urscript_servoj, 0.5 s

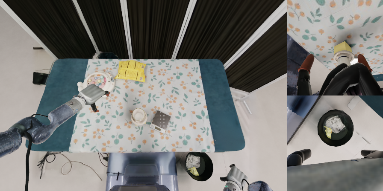R joints 12 -93 -24 -86 -14 91 -12, 78 -533 -53, 7 6 -100, 65 -76 0, 90, tips -14 70 141, -21 149 144, -27 74 91, -40 77 73, -56 76 66. L joints -78 -42 15 -105 63 31 -2, 440 210 211, -18 -38 -91, 91 -41 -1, 85, tips 27 64 144, 42 144 154, 35 73 86, 44 77 67, 58 79 57. Camera 218 -13 847, 39 0 -92, 1 -100 0
servoj([0.2144, -1.6295, -0.4103, -1.4957, -0.2398, 1.5911, -0.2115]) # right
rq_move(16) # right
set_thumb([-0.014, 0.070, 0.141]) # right
set_index([-0.021, 0.149, 0.144]) # right
set_middle([-0.027, 0.074, 0.091]) # right
set_ring([-0.040, 0.077, 0.073]) # right
set_little([-0.056, 0.076, 0.066]) # right
servoj([-1.3641, -0.7266, 0.2607, -1.8350, 1.0910, 0.5495, -0.0361]) # left
rq_move(41) # left
set_thumb([0.027, 0.064, 0.144]) # left
set_index([0.042, 0.144, 0.154]) # left
set_middle([0.035, 0.073, 0.086]) # left
set_ring([0.044, 0.077, 0.067]) # left
set_little([0.058, 0.079, 0.057]) # left

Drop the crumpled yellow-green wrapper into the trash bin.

halt
